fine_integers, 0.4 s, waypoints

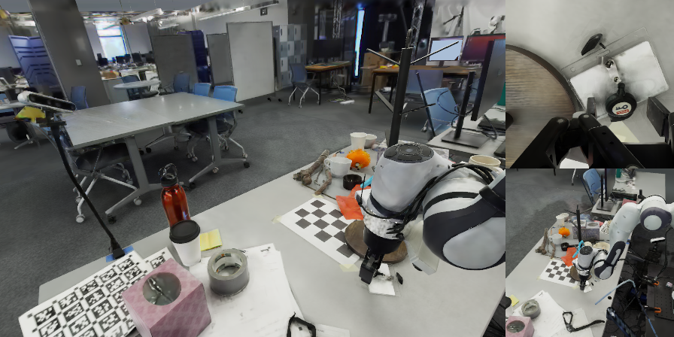R 616 -10 24, 11 -11 -99, -15 98 -13, 55. Camera 445 470 541, 71 -56 -44, -64 -76 -7
61632,-1040,2359,-2466,30257,-1807,5526

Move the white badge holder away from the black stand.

61727,-1048,2411,-2469,30241,-1814,1540
